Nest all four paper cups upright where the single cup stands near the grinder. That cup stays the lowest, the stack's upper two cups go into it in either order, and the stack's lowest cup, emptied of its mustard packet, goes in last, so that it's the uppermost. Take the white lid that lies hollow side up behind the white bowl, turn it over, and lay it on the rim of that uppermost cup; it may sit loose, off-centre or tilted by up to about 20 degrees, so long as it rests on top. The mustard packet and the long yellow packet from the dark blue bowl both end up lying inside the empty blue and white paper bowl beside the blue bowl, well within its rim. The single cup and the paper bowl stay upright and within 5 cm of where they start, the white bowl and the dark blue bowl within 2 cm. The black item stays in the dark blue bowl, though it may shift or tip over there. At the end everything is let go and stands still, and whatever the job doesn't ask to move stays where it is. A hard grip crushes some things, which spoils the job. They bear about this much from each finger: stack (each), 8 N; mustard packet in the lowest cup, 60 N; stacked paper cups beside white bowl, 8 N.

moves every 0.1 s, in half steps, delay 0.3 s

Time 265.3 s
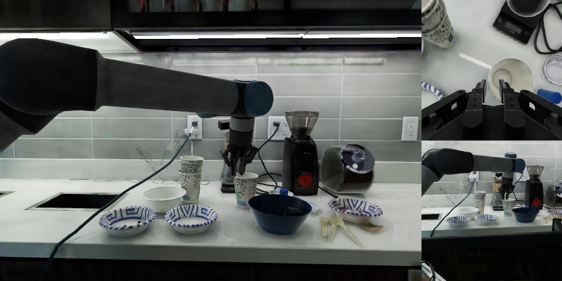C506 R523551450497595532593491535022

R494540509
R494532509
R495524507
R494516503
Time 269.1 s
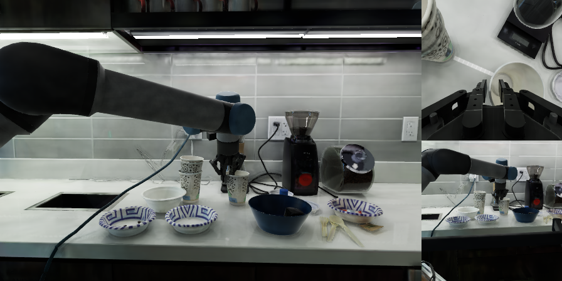C506 R515560460503594534592484536021

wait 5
R501474496499500504500
R503450493497500507500
R519436482496508511500
R536446473494518513500
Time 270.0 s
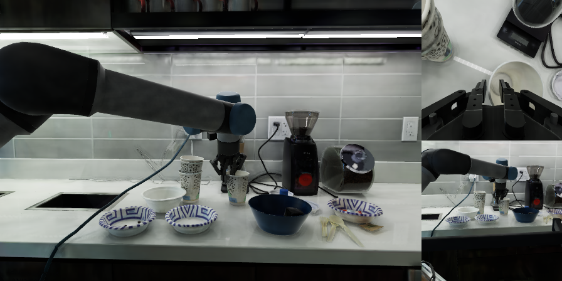C506 R515559460503594534592485535022

R542472472496522511506
R535492479497520507506
R529508482498518502506
R531508482496518503500
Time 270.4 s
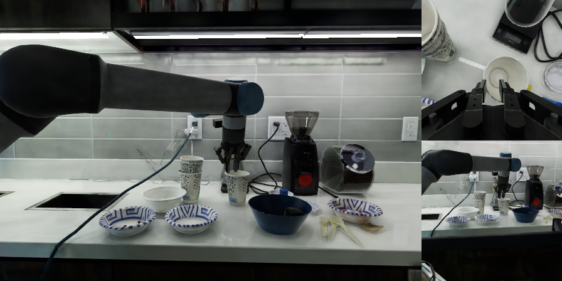C506 R519549457499595532595491529022

R529508482496516503500
R528510485496516503500
R528510485498516502500
R531510482498516502500
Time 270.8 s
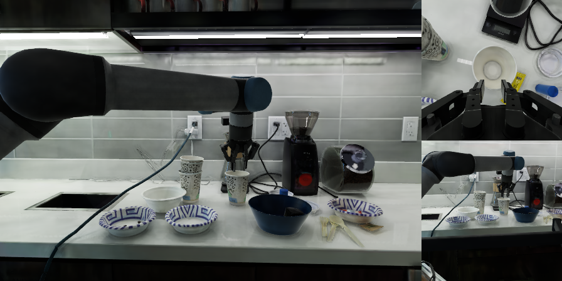C506 R525548453500595531598494518028

R531508482498516502500
R528508485496516503500
R519506490496510503500
R517506491498508502508
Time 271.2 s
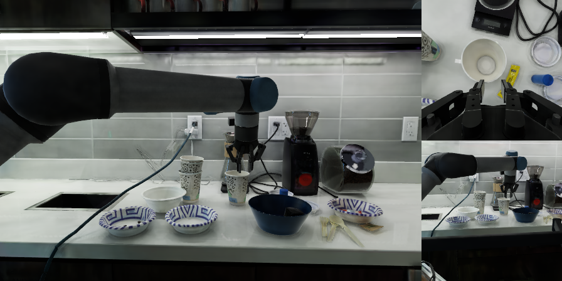C506 R529548451502595530599495510028

R517508491498508502508
R520510488498512502507
R519508490498510502500
R517508491498510502500
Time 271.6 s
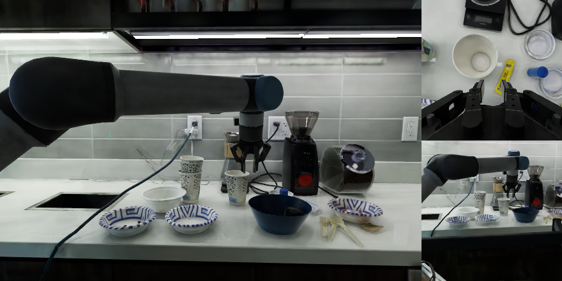C506 R533548448503596528600496502032

R515508493498508502500
R515508491498508502500
R513508492498506502500
R511508494498506502500
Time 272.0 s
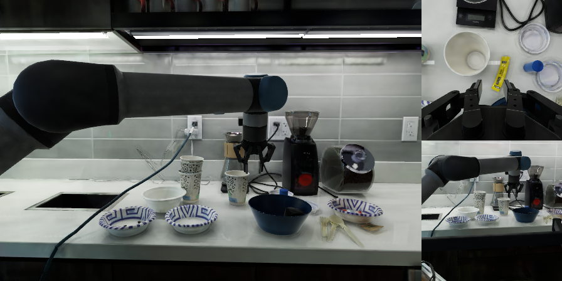C506 R536548446504596528600497496036

R509508496
R509508494498506500500
R509508494
R509508494498506500500
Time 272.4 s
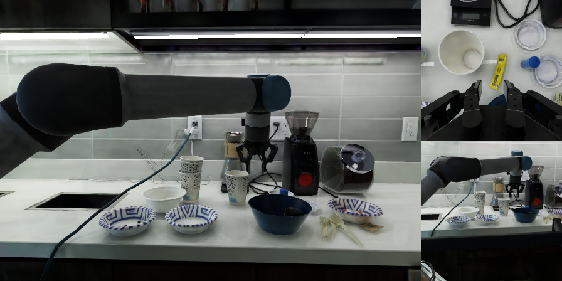C506 R537549445504596527600498492036

R509504496
R507506497
R507506497498502502500
R506506497498504502500
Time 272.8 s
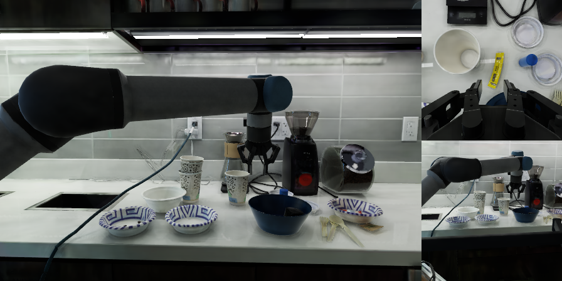C506 R539549445504596527599498490036

R507506497
R506508497
R507508495500504500500
R505508495
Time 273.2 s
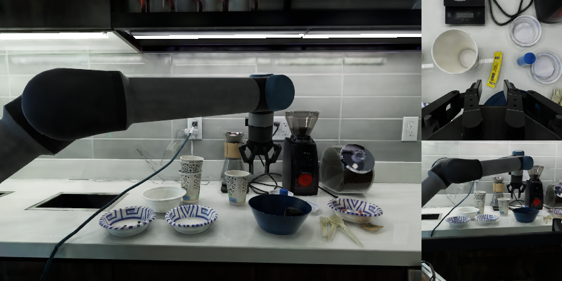C506 R540549444504596526599499488036

R507506495
R506502497498502500500
R507502497
R504504497
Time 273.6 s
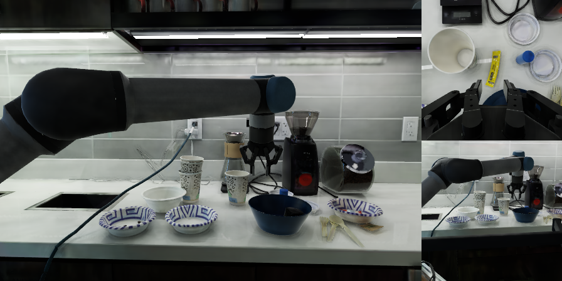C506 R540549443505596526599499486036

R502506500
R500508500
R502504500
R500504500
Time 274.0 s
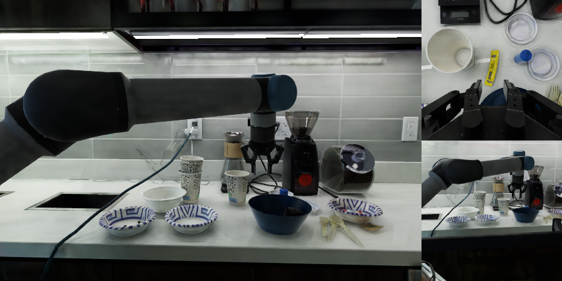C506 R541549443505597526599499485036

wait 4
R503512506503502504500
R506524509507502507500
R508532511510502508500
R510530510510502508500
R507520505505502505500
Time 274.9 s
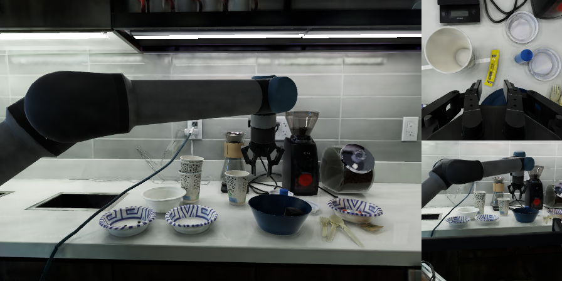C506 R542551443504596526599500484036

R507522505505502505505
R505524505505502505505
R508528509507502505505
R508530509507502505500
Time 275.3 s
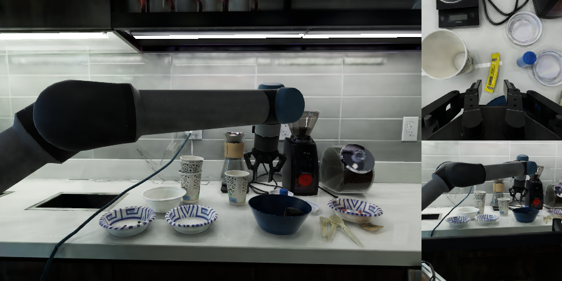C506 R543555445500595531598505483036

R508530509507500505500
R505526507507500505500
R503526507
R503526507
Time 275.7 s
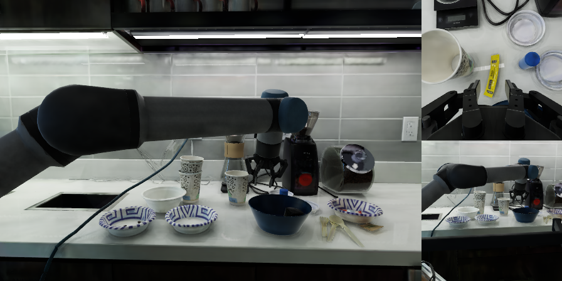C506 R544560447498594534598509483040

R503532507502502502500
R500528508
R498528509
R498528509
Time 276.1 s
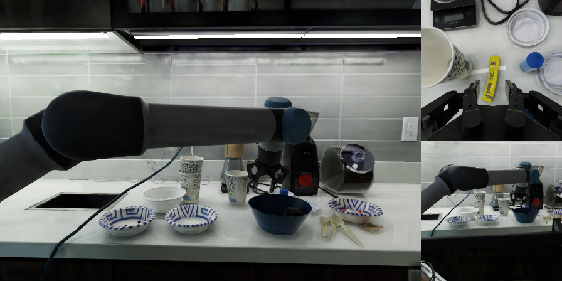C506 R545565448496593537598511483040

R498534511
R496530511
R496530511
R494530511
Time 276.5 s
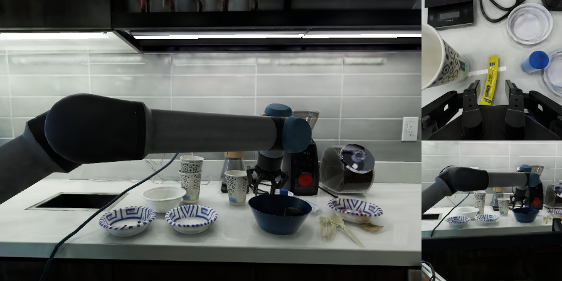C506 R545570449496593537598511482040

R496528509
R496530509
R496532511
R496526509
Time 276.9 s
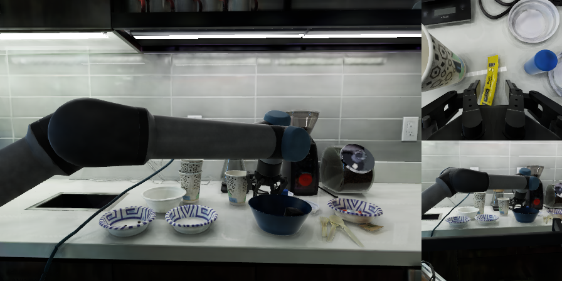C506 R545574450496593538598511482040

R495512507
R494504503
R496502503500500500460
R496502503500500500460
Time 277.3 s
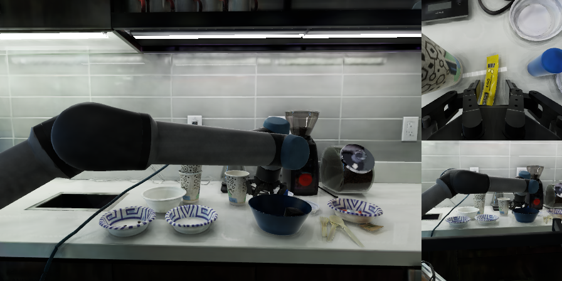C506 R545579451496593538598511482040

R496498503500498500460
R500494500500498500475
R498498500500500502490
R500496502500500500492
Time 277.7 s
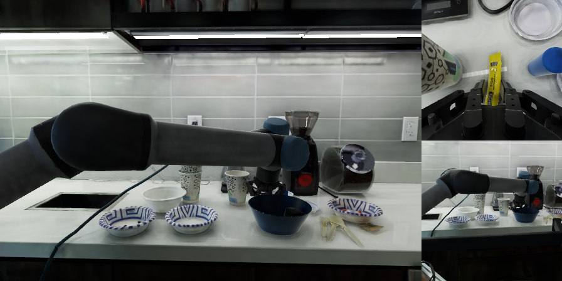C506 R545579451496593537598511482025

R498500502500500500492
R500500500500500500492
R498500500
hold
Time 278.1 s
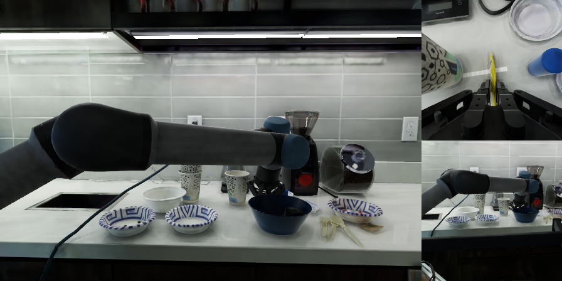C506 R545578451496593537598511483008

hold
hold
R501478504500510500492
R501458506500520500492
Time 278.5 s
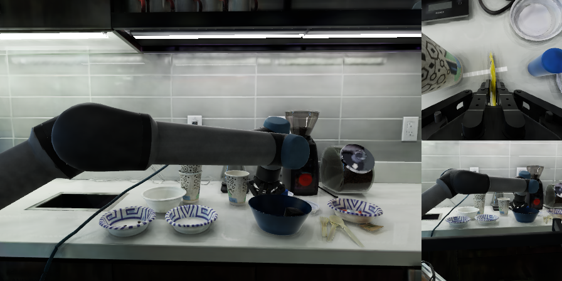C506 R545578451496593537598512483008

R502438512500532500492
R505430513500536500492
R501422514500540498492
R498416513500540498492
R480402493502526498492
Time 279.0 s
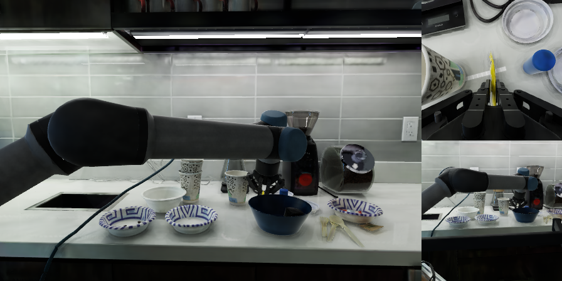C506 R545573452500593537594512470008

R467394478502512498492
R464404470
R473424475
R487458484
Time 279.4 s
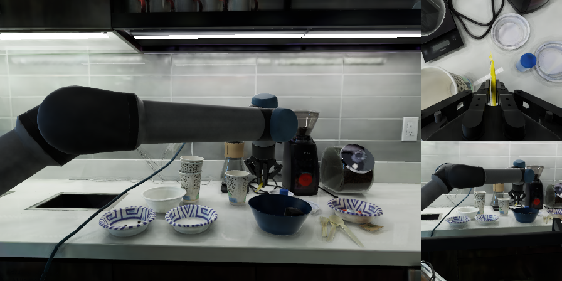C506 R544559453508593536586512451008

R494476491
R500492498
R500492498
R500492498
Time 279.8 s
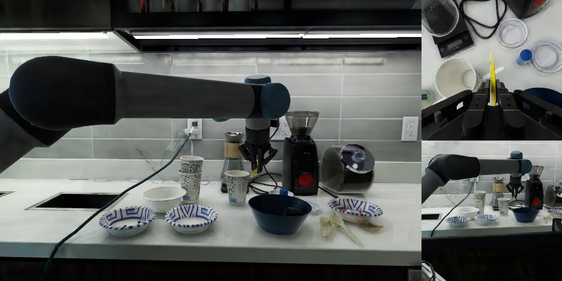C506 R539548449508593536586512451008

R500492498
R502494498
R502496498
hold
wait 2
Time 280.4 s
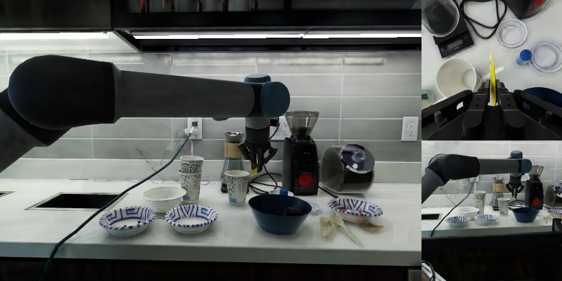C506 R539547449509593537586511451008

hold
R491464473500488500492
R482428448500476500492
R485436454500480500492
R494472481500492500492
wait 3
